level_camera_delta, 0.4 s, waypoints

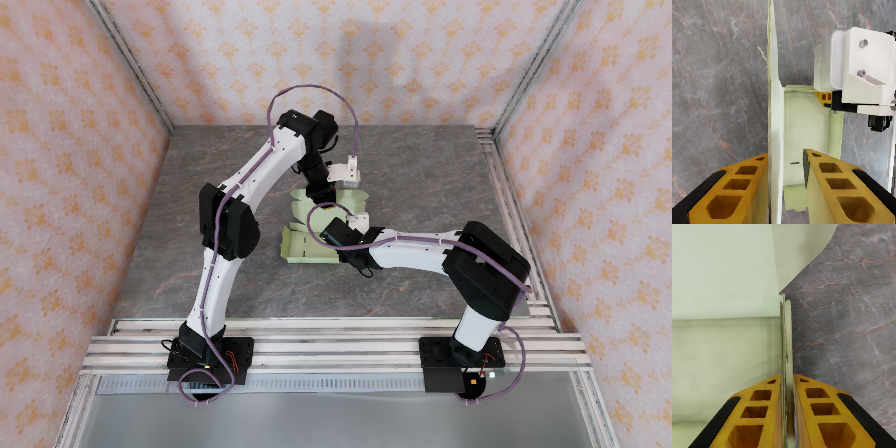R 55 817 386, 0 85 52, 100 0 -1, 6. L -11 705 467, 35 92 -17, 0 -18 -98, 23. Camera 851, 0 87 49, 100 0 0

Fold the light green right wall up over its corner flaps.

R500500500501500499494 L479467506498498485501
